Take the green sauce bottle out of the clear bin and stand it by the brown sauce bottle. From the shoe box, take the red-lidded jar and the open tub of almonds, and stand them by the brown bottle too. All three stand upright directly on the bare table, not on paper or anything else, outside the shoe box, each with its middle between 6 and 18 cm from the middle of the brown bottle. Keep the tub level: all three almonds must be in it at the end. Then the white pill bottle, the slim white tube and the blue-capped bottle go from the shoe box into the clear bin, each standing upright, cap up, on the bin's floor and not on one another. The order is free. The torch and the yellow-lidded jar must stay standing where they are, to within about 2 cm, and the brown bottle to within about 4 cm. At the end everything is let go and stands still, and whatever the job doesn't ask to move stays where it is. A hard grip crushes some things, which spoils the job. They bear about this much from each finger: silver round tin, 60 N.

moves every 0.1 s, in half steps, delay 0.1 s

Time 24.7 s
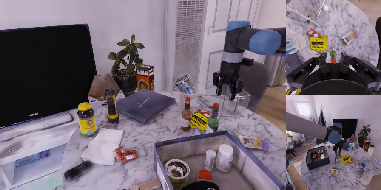C527 R583598417500600500549500413054

R455516298500518500500
R474516342500514500500
R489514401498508500500
R495508454
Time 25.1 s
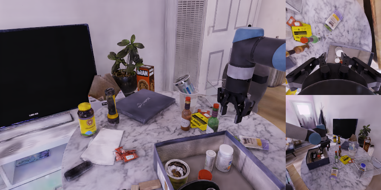C527 R578600389500600501541501409054

R498504486
R498504496
R500504496
R500504496
R500504496
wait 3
R495524492
R485570474
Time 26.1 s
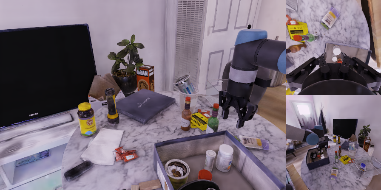C527 R577601385499600500540500408054

R479610456
R485602453
R493554475
R499516492
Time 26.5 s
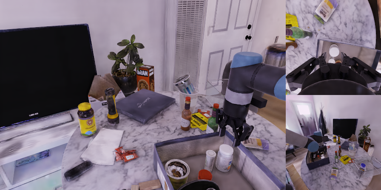C527 R574616378500600500540500408054

hold
hold
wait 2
R500500500500500500513
R500500500502500500513
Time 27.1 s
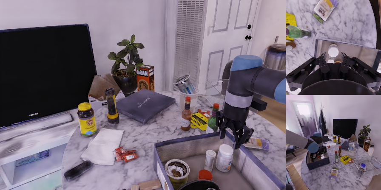C527 R574617378500600500540500408054

R500500500502500500513
hold
hold
hold
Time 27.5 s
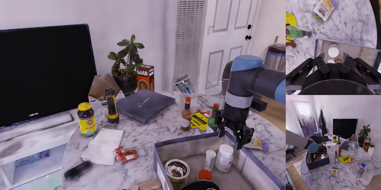C527 R574618378500600500540500408067

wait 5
R500510502
R500522502
R500534500
R500536500
R500536500
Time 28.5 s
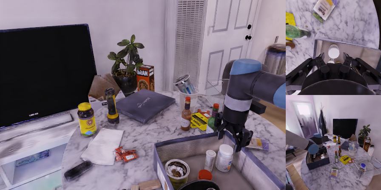C527 R574621378499600501540501408067

R500536500
R502524498
R502514498
R502506498
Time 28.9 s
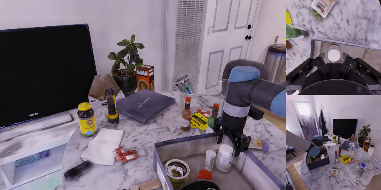C527 R574626378499600501540501408067

R500504498
R502504498
R502502500498500498460
R500498500498500498460
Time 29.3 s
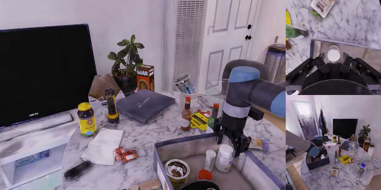C527 R574626378500600500540501409067

R500496502500500500460
R500494500500500500460
R500492502500500500460
R500490502500502500460
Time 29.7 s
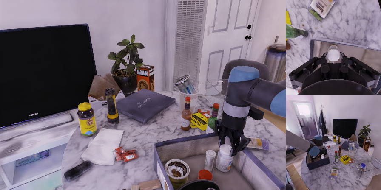C527 R574626378500600499540499409044

R498444502500500502460
R498396502
R498362504
R500362504
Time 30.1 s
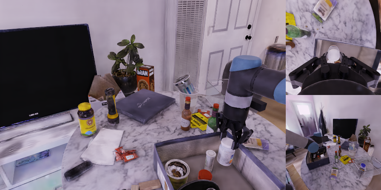C527 R574612377500600499541499409044

R504366516502502500490
R507368525
R519386558502506500490
R528402583502510502490
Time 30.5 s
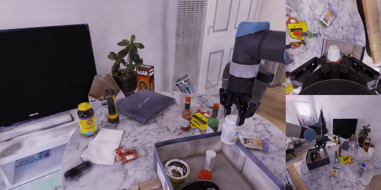C527 R575591380500600499540499408044

R534416605502512502490
R534420607500512500490
R524450568500506500490
R511480529
